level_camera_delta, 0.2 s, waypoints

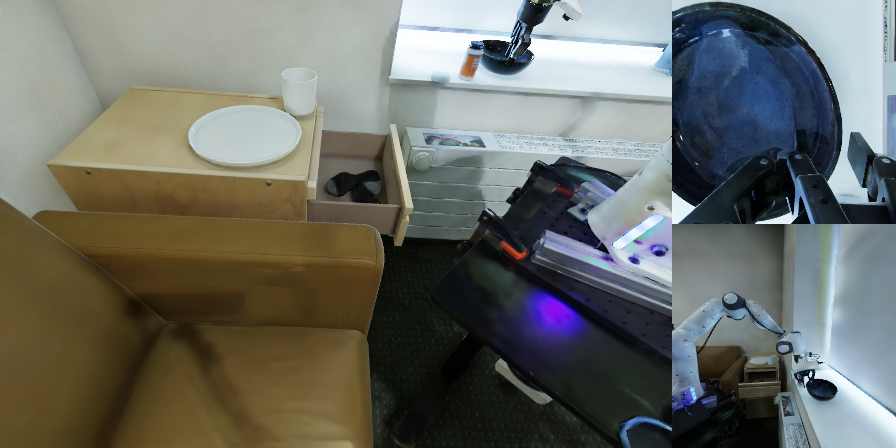R 555 341 1059, 5 97 23, -19 24 -95, 35. Camera 484, 4 72 69, 100 -6 0

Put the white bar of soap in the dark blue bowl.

R471429475497502501536
